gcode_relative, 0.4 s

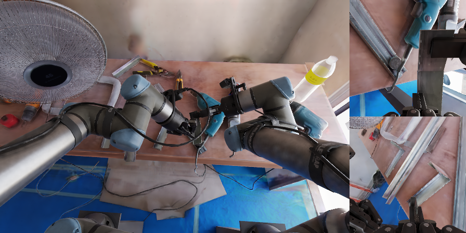R 427 -52 171, 0 83 -56, 56 -46 -69, 3. L 354 -36 152, -3 -56 -83, 0 -83 56, 1. Camera 73 -3 764, 50 5 -86, 6 -100 -3

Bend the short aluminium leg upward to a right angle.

T1 G91 G1 X-7.8 Y4.1 Z5.8 A-1.6 B-14.0 C9.8 S0.0
T2 G91 G1 X0.0 Y0.0 Z0.0 A0.0 B0.0 C0.0 S0.0
